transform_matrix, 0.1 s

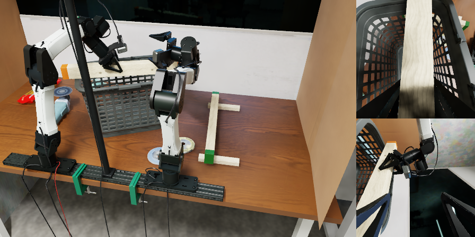R 318 -110 426, 22 97 10, -2 -10 100, 94. L 349 49 309, 23 -54 -81, -94 -33 -4, 39. Camera -777 -413 853, 81 14 -56, 18 -98 1
right matrix: -0.976 -0.022 0.219 0.318 0.220 -0.095 0.971 -0.110 0.000 0.995 0.098 0.426; gripper: 0.094
left matrix: 0.249 -0.941 0.228 0.349 -0.774 -0.335 -0.538 0.049 0.582 -0.042 -0.812 0.309; gripper: 0.039

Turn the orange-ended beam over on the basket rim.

right matrix: -0.977 -0.017 0.213 0.311 0.213 -0.094 0.972 -0.109 0.004 0.995 0.095 0.428; gripper: 0.096
left matrix: 0.213 -0.945 0.247 0.345 -0.765 -0.318 -0.559 0.046 0.607 -0.070 -0.791 0.328; gripper: 0.000
